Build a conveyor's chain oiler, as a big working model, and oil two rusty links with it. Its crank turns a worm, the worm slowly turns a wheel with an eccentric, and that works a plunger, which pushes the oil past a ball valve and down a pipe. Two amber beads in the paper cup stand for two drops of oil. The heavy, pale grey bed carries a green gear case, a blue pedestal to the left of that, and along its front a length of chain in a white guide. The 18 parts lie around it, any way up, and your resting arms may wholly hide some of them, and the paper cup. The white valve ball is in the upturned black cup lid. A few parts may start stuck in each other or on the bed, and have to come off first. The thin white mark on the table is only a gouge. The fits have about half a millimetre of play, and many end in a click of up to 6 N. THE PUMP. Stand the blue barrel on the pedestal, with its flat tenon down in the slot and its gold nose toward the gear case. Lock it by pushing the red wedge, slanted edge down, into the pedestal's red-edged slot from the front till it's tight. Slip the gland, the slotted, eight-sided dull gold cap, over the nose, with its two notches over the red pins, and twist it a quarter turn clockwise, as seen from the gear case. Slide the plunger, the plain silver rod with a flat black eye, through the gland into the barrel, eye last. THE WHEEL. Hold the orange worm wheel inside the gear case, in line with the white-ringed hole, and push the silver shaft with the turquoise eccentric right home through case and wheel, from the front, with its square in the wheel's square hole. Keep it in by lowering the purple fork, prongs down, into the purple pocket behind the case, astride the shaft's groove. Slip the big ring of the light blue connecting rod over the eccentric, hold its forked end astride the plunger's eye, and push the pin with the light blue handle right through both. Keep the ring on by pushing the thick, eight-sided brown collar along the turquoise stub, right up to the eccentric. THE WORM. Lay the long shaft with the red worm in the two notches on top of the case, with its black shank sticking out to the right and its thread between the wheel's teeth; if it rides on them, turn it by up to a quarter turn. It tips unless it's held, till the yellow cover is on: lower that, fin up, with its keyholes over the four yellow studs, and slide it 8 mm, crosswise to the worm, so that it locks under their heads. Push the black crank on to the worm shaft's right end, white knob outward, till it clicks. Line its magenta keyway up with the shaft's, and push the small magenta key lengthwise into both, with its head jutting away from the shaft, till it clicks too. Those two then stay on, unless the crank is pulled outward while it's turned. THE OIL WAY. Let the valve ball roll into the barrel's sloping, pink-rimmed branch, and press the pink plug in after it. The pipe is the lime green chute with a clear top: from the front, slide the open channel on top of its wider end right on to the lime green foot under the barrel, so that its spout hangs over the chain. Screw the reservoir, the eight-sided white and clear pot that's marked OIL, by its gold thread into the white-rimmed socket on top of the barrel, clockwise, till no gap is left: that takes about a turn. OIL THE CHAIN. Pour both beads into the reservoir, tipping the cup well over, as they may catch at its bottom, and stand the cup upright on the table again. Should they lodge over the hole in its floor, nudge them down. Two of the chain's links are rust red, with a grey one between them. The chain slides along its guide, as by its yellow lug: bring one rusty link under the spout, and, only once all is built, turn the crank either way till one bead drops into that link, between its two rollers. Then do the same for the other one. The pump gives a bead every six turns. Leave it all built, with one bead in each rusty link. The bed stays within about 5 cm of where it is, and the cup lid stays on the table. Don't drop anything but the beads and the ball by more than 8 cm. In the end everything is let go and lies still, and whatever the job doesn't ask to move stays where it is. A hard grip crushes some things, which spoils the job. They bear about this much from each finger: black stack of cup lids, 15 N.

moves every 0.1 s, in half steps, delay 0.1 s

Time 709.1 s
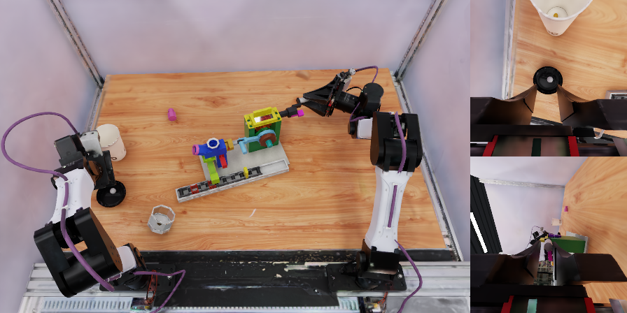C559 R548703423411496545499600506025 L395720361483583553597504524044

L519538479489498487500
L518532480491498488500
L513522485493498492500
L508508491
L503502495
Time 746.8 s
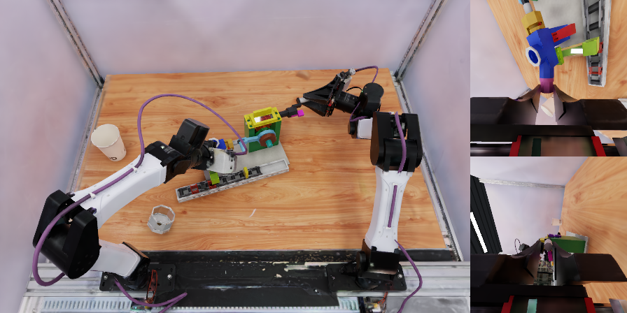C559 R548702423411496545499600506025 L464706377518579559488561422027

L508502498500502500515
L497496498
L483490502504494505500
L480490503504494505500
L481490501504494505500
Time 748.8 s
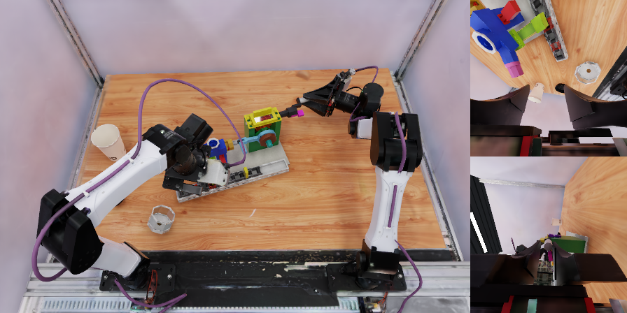C559 R548702423411496545499600506025 L456704358499597524480523405079

L469550429440486526500
L466544426440484526500
L464538425441484527500
L461534423440482528500
L461528423443482528500
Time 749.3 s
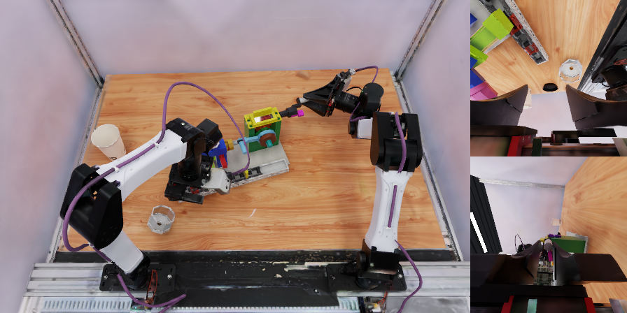C559 R548702423411496545499600506025 L453713351486599496484494402085

L466518435452484524500
L468512438460486519500
L470508444466488515500
L470508447469488515500
L469510446469488515500
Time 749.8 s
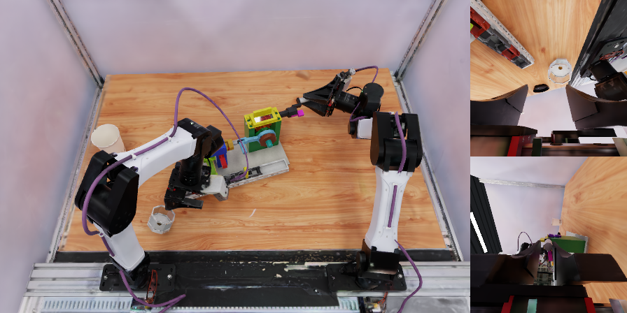C559 R548702423411496545499600506025 L450718346478595479489477403085

L468512443468490516500
L466512442468490516500
L465514439467490518500
L464514438467490518500
L466508442471490516500
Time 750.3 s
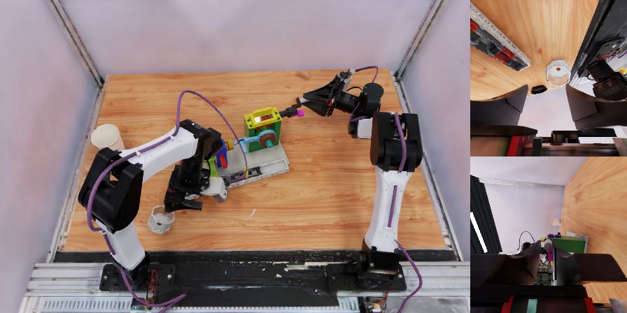C559 R548702423411496545499600506025 L449720344476594475491472404085

L470504447473492515500
L475500451474492513500
L475500451477492512500
L475500451477492512500
L475498451477492512500
L478496458478494511500
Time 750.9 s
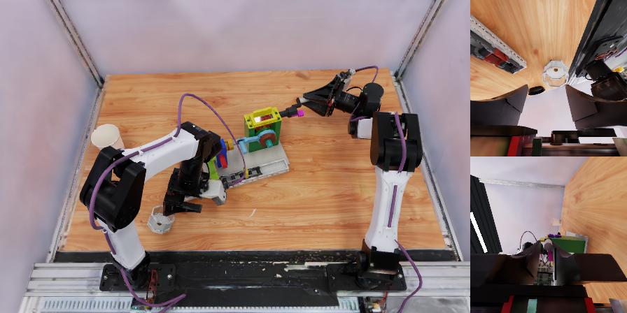C559 R548702423411496545499600506025 L448721342475592471494468405085

L483494470483494509500
L488494480488496505500
L493496489494498503500
L496498495
L500500500
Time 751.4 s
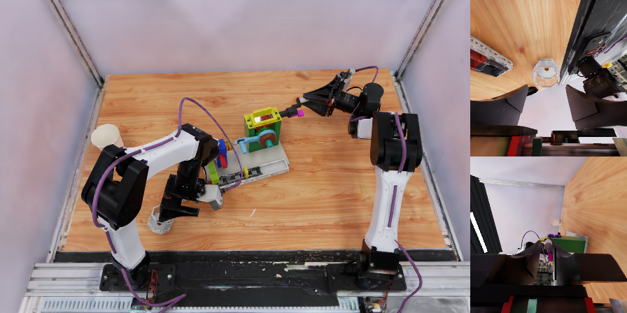C559 R548702423411496545499600506025 L445721337472588462498460408085

hold
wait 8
L490518497
L482534492
L482536492
L483536497
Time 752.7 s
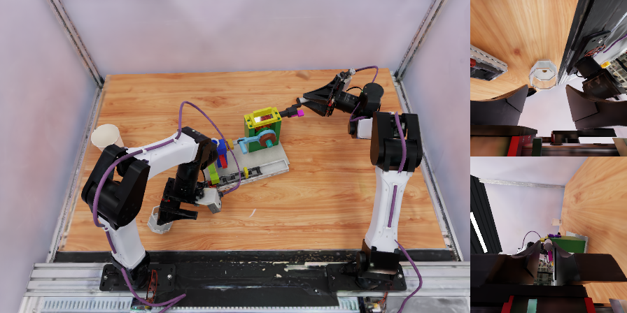C559 R548702423411496545499600506025 L443723335471587459499457410085

L488534505506502497500
L486534504506504497500
L487532502505504496500
L493522505505504496500
L495518509505504496500
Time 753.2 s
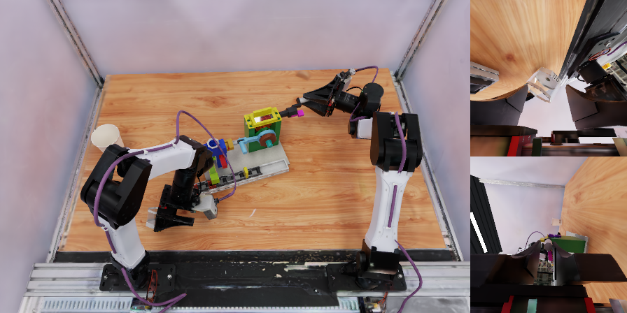C559 R548702423411496545499600506025 L440729332470586459501457410085

L495516509506504497500
L494516506504504498500
L491516504504504498500
L491518504504504498500
L491516504504504498500
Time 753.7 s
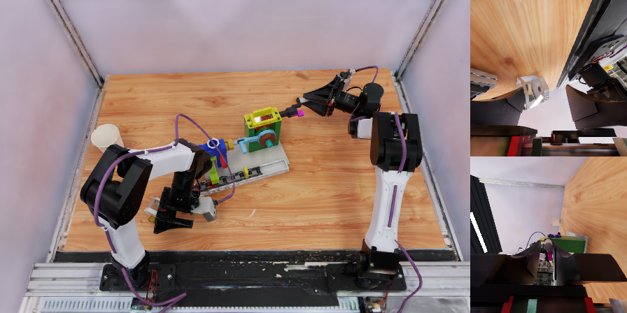C559 R548702423411496545499600506025 L439731332471587459501458409085

L493512508504506498500
L497508510505506498500
L497504510505506498460
L495504509503504499460
L497502510503504499460
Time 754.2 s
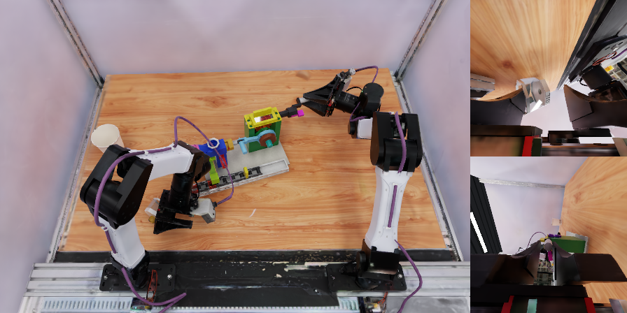C559 R548702423411496545499600506025 L439733331472587460501458409061

L496502507503504499460
L497500505503504499460
L498500503503502499463
L498500503503502499463
L500500504503502499463
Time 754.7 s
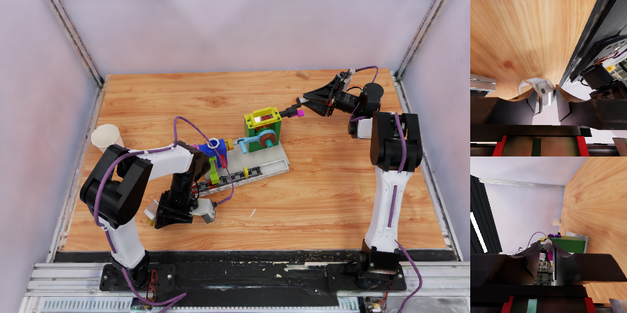C559 R548702423411496545499600506025 L439733332472587460499458409038

L500500504
L500500504
L500500504
L502500504
L502500504
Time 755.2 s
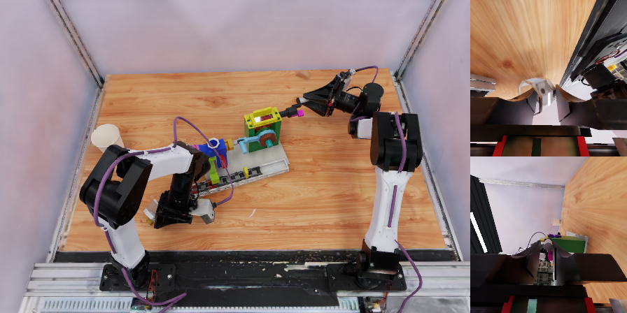C559 R548702423411496545499600506025 L438733332471587461498459409038

L502500504
hold
L503500502
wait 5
L502500501506494494490
L502500504510490487490
L499500506517486482490
L497500505519482479490
L497500501518482480490
L497500498516482479490
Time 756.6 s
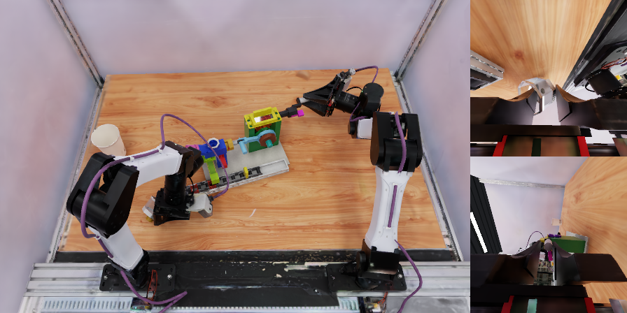C559 R548702423411496545499600506025 L438733335481594471502470405038

L498502499515482481490
L502506501518482480484
L503508499516482479492
L504506500518480480492
L504506505520480481492
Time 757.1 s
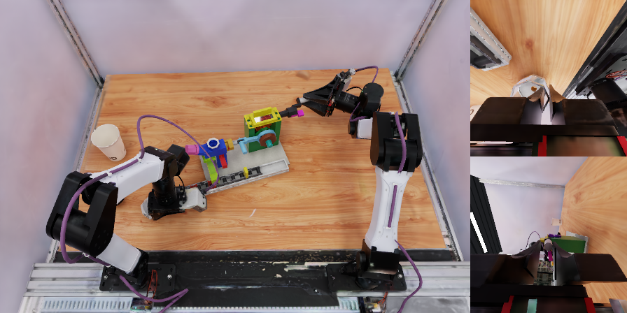C559 R548702423411496545499600506025 L436733336494598483509484402009

L504506505520480481492
L504508505521478482492
L506508506522478481492
L508508507524478482492
L508508509524478482492
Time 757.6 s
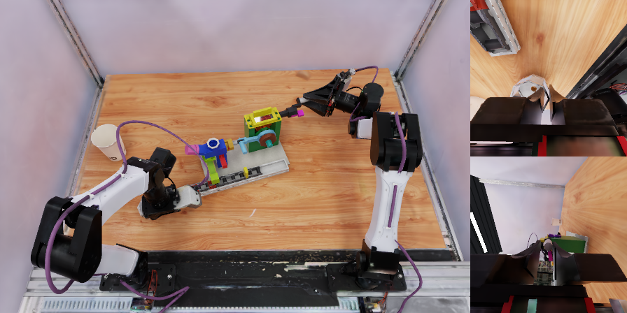C559 R548702423411496545499600506025 L435733337504600499519498402009

L509510512524478482492
L508510514524478482492
L509508512517482487492
L513506510510488490492
L513504510504492493492
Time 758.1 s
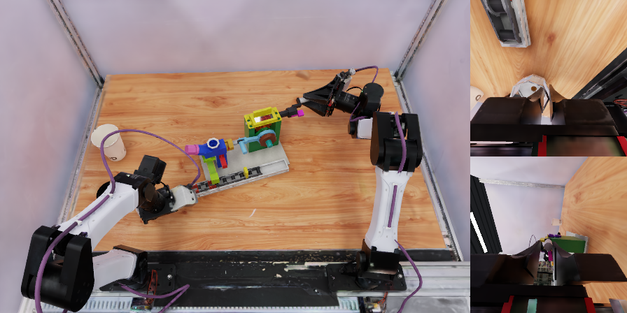C559 R548702423411496545499600506025 L434734338510598515530511405009

L511506504499496493492
L509506500498496495492
L510506499498496495492
L508506498
L506506497
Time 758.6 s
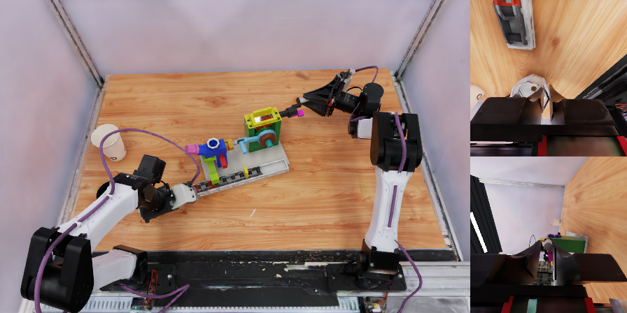C559 R548702423411496545499600506025 L435734339512598517532513406009

L503504499
hold
hold
hold
L501502498498502499514
L501502498498502499510
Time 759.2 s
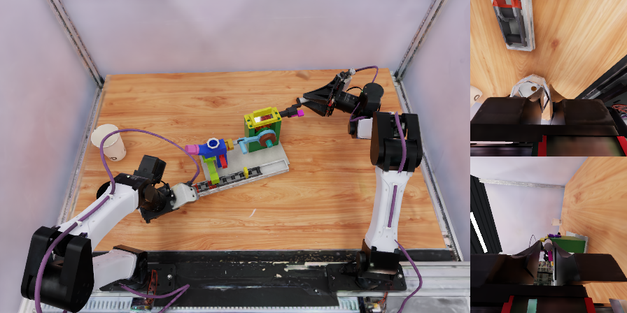C559 R548702423411496545499600506025 L435734339513598517533512406009

L501502498498502499508
hold
hold
hold
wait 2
L500494500501502503510
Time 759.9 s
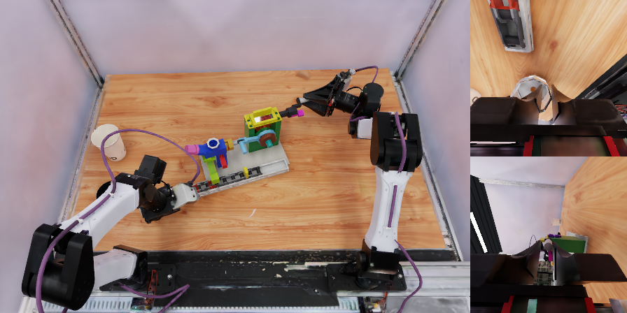C559 R548702423411496545499600506025 L436735339514598516533510406019

L504490500501502503510
L504488500501502503508
L504484500
L509478500
L512472502
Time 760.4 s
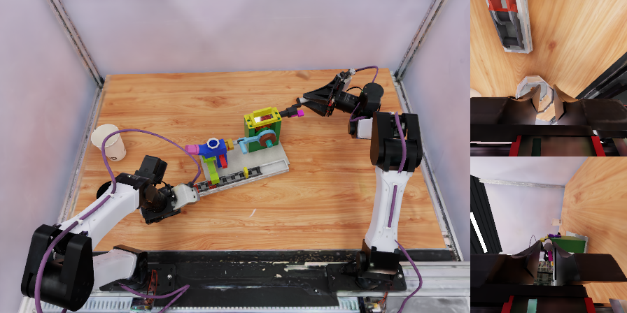C559 R548702423411496545499600506025 L436735339514598515532510406028

L515466506
L516460509503496502500
L518454508503494502500
L522450506502494504500
L524446507502494504500
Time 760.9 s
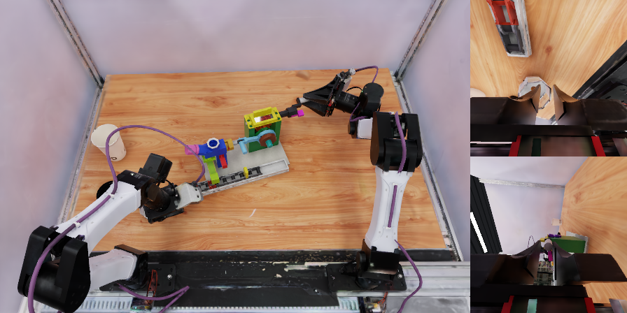C559 R548702423411496545499600506025 L440731338515598515530510405028

L523444504501492503500
L509456508496500516527
L497468510491508532527
L486480513487516543520
L479486513485518551500
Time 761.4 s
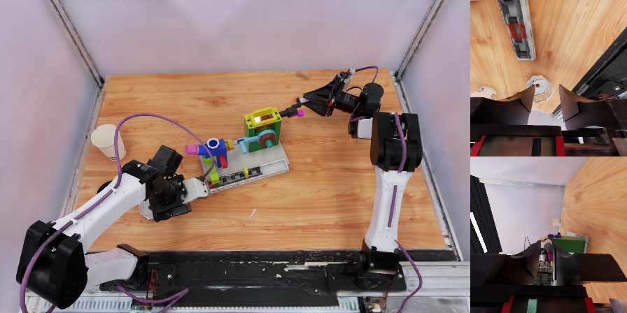C559 R548702423411496545499600506025 L444724340510599513525510404054

L473482515487520552531
L473476519488524553531
L475478516493518542523
L473476515493520542500
L473476515491522545500
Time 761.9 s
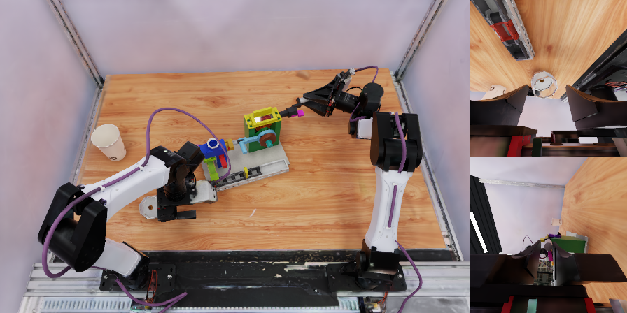C559 R548702423411496545499600506025 L442725342486599504512505401085

L476474518488528550500
L477476521486530554500
L478476515490524542500
L480474512495516529500
L483474509498510520500
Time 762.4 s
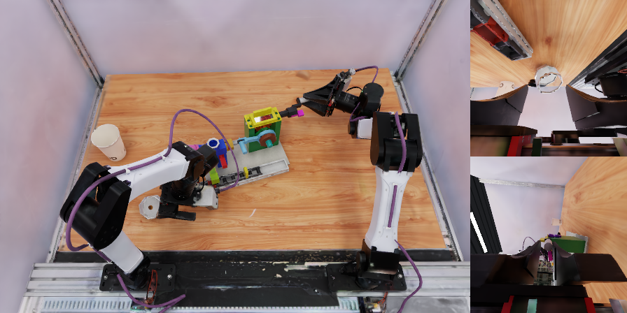C559 R548702423411496545499600506025 L440724344465594499498499400085

L489476507499506513500
L492478507500506512500
L492480507500504512500
L493484505500504509500
L495490502499504506500
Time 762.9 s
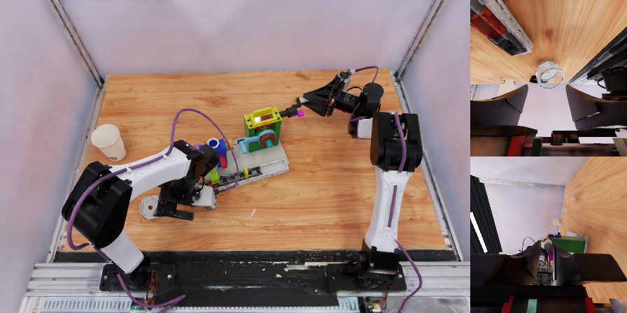C559 R548702423411496545499600506025 L439722345460592500496499400085

L496496500
hold
hold
hold
hold
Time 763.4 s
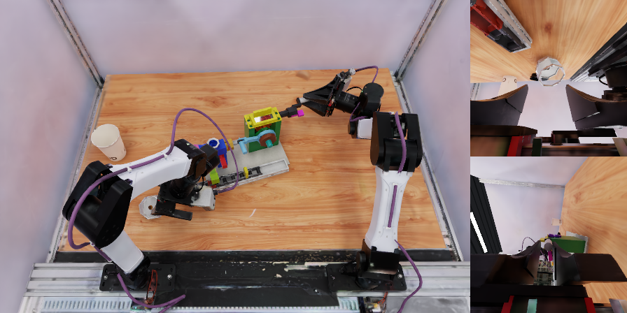C559 R548702423411496545499600506025 L438721345458591500495498400085

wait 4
L499504497501512498500
L497508494503526499500
L493510489503540499500
L488512484504546498500
L486510488506548497500
L488510493506548497500
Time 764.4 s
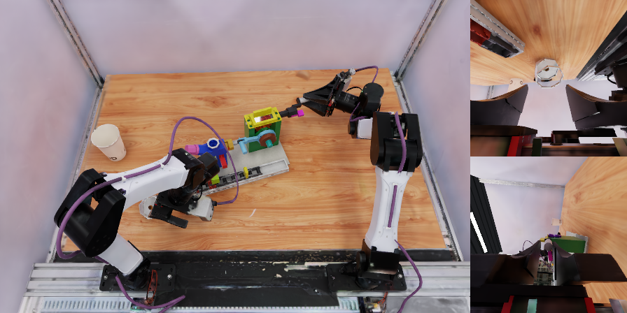C559 R548702423411496545499600506025 L438722343459591507477497403085

L490514494505550498500
L490514494505550498500
L492512498504538500500
L495508502504524500500
L499508506504512500500
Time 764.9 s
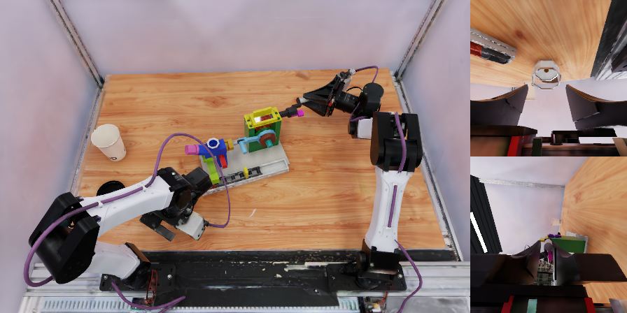C559 R548702423411496545499600506025 L436723340464591519452499412085

L496510502
L495510497
L493510496
L495506497
hold
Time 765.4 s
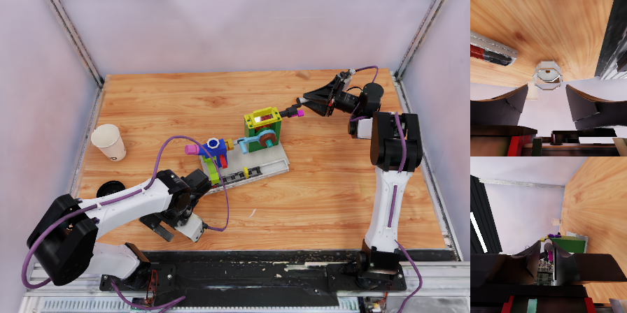C559 R548702423411496545499600506025 L436724341464591521449500414085

hold
hold
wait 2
L493508501
L488516505497498501500
L484520507
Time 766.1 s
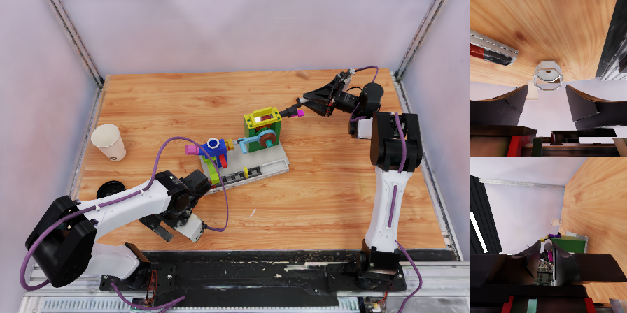C559 R548702423411496545499600506025 L436724341465591522448501415085

L485522510
L486524513
L486526513
L490520510
L491518508
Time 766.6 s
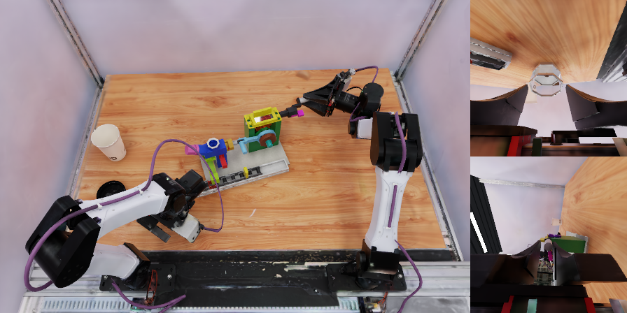C559 R548702423411496545499600506025 L433728342465591522449500414085

L492518509
L491518508
L488520509499498502500
L488518509
L488520509
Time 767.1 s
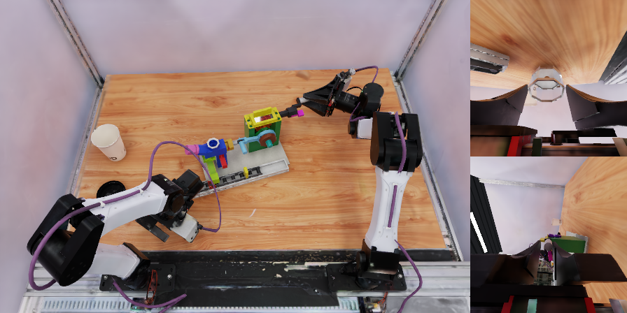C559 R548702423411496545499600506025 L431731343465591522448501414085

L492514507
L494510506
L497506505
L496506502
L496504500
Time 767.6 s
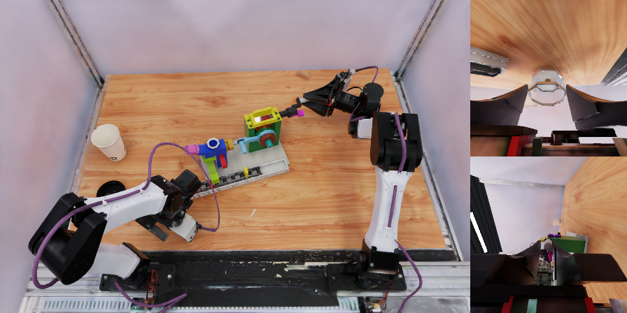C559 R548702423411496545499600506025 L431732344465591523448502415085

L494504499
L494504499
L496502500
hold
hold
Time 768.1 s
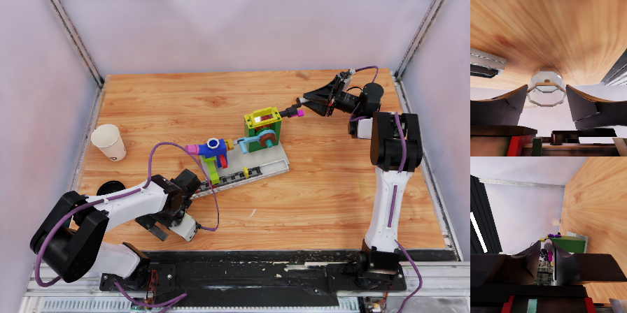C559 R548702423411496545499600506025 L430733344464591521449500414085

hold
hold
L500500500502500501483
L500500500502500501483
L500500500500500500487
hold
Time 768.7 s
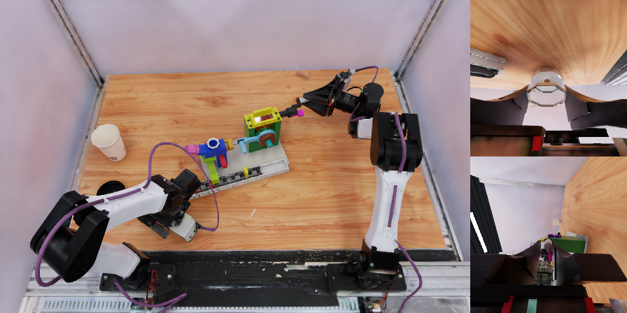C559 R548702423411496545499600506025 L430733344464591522449500414069

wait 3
L501500498500500500491
L501500498500500500491
L503500499500500500494
L500500500500500500495
L500500500500500500494
L500500500500500500504
L500500500500500500490
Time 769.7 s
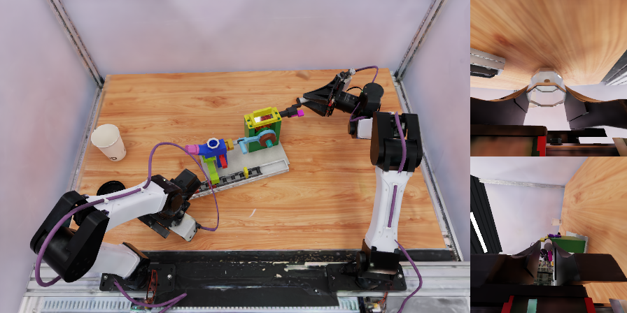C559 R548702423411496545499600506025 L430733344464591522449500414066

hold
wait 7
L505458507503494499490
L510416515506488497490
L516376525514476492490
L521350532521466487490
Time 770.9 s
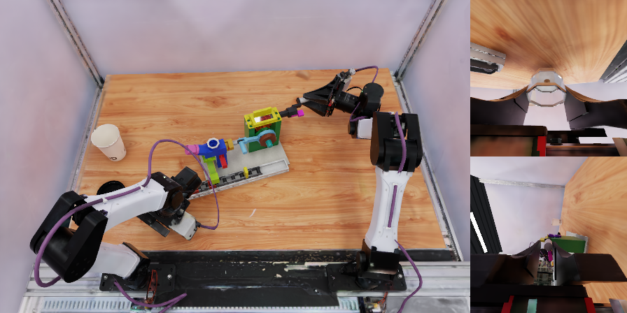C559 R548702423411496545499600506025 L431728345464591521450501413066

L514356524522456485490
L507370511519450488490
L502388505519446488490
L502398505520444486490
L503412506521442484490
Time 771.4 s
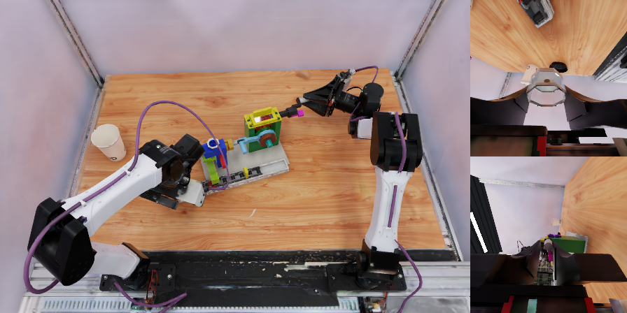C559 R548702423411496545499600506025 L436704353468591527473519406066

L505420507521442482490
L508430507522442481490
L510440506521442480490
L513448505522442478490
L518454505521444475490
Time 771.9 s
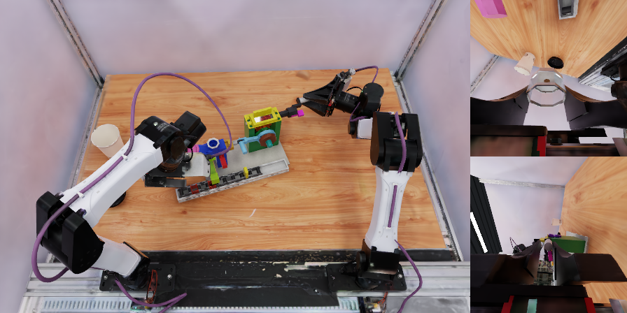C559 R548702423411496545499600506025 L438692355468591528505531405066

L520462505522444473490
L524466507521444471490
L527472509520442468490
L531476511520442468490
L534480510521442466490
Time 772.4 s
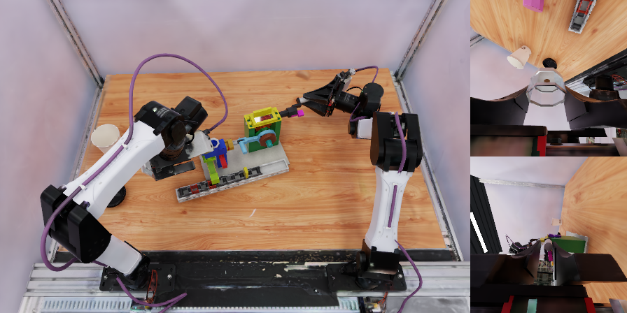C559 R548702423411496545499600506025 L442687357471591528537538415066

L535482511520444465490
L539484513520444465490
L540484518520442465490
L544488520518442464490
L546490521519442462490
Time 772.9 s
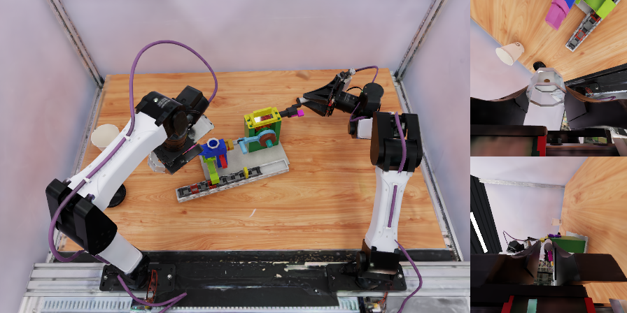C559 R548702423411496545499600506025 L447687359476593529566537435066

L547490522517442461490
L551490527520444461490
L555488533521444459490
L557490537521444459490
L560490541519442458490
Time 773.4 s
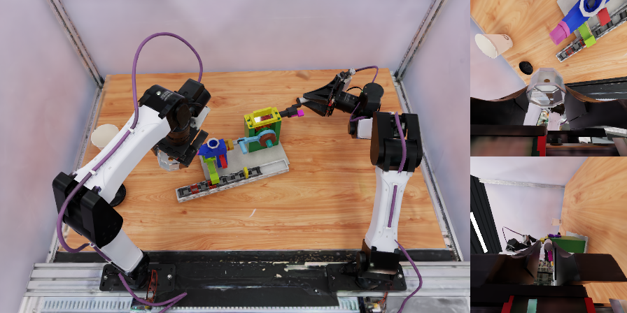C559 R548702423411496545499600506025 L453688361482594527588528461066

L561488543519442458490
L563488547516442459490
L562486549516442459490
L565484553514440459490
L565484555514440459490
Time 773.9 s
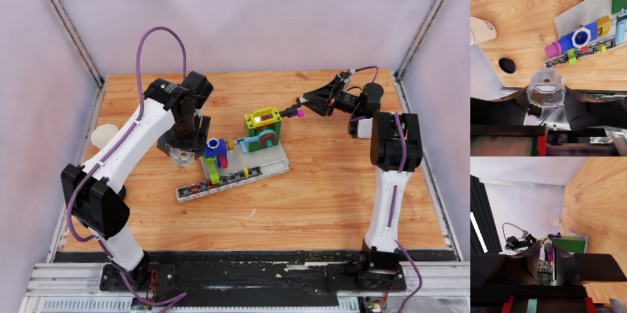C559 R548702423411496545499600506025 L461690366489596527599514492066

L566484558511440460490
L568486559507440463490
L567488561504442468490
L562490558501446473490
L549492544498454478490
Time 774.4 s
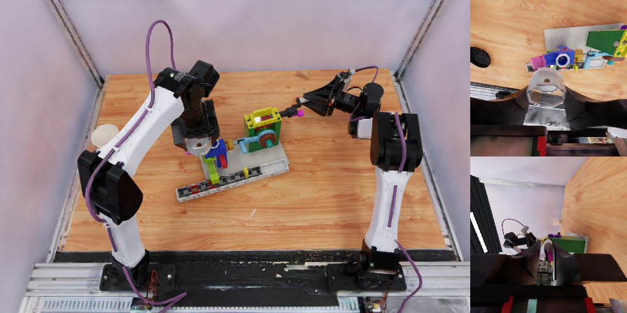C559 R548702423411496545499600506025 L471692375495597526597499525066

L536494530494464485490
L528494520493474492490
L518490513495482493490
L516492509496486495490
L513492505496490495490
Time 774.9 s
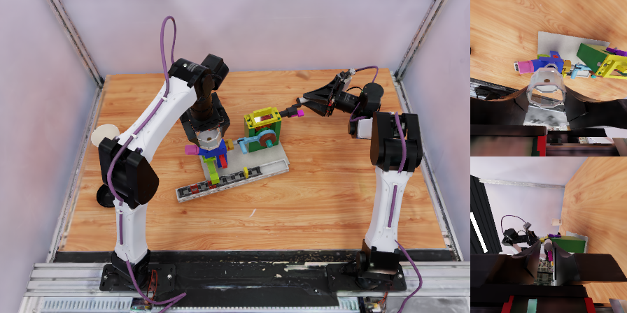C559 R548702423411496545499600506025 L476695380494598520591498541066

L516488509498490496490
L517492510496490495490
L517494510495490497490
L516496509495490497490
L513492505498492496490
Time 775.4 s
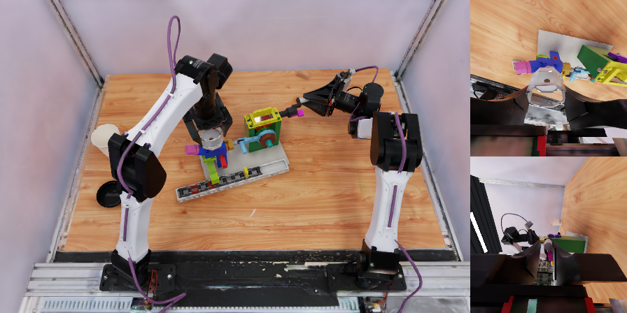C559 R548702423411496545499600506025 L478697382491598515589501545066

L509486500498494496490
L507480499501496494490
L508478502504496493490
L509482500503496495490
L509482500503498495490
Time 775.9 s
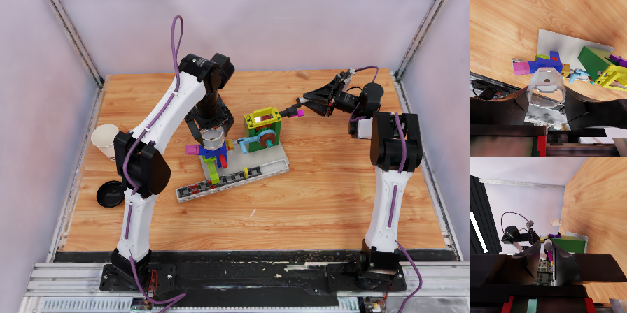C559 R548702423411496545499600506025 L478698382490599513588503547066

L506482501503498495490
L503488502
L503494499
L503496499
L502496501
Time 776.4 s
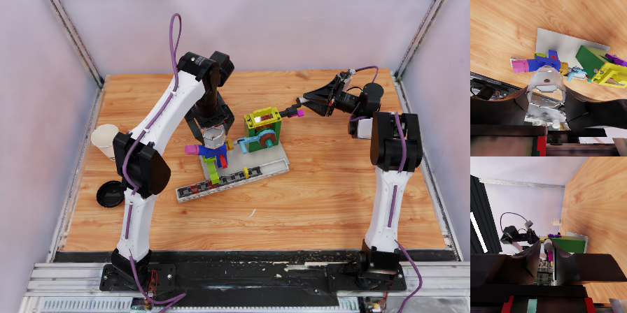C559 R548702423411496545499600506025 L479696382492599513588501548066

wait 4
L496502502
L495502504
L493504505
L494506506
L493508505
L492508507
L493508505
L495508504
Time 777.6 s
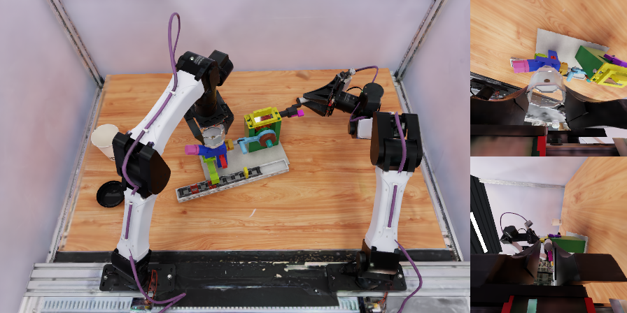C559 R548702423411496545499600506025 L478696383492599513587500549066

L495508504
L495508504
L496508502
L496508502
L497506501
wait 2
